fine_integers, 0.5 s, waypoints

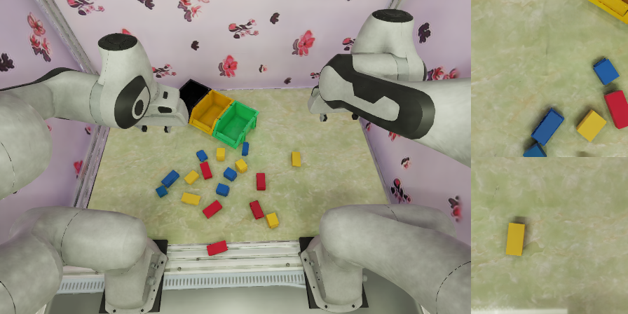R 327 -305 316, -2 -3 -100, 4 -100 3, 78. L 316 223 285, 3 4 -100, -3 -100 -4, 54. Camera -115 1 851, 51 -1 -86, -2 -100 0
32679,-30461,31610,31114,543,-271,7800,31554,22271,28531,-31045,410,-532,5444

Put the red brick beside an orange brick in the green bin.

32679,-30461,31610,31114,543,-271,7800,27464,3601,16794,-31345,35,-78,5572
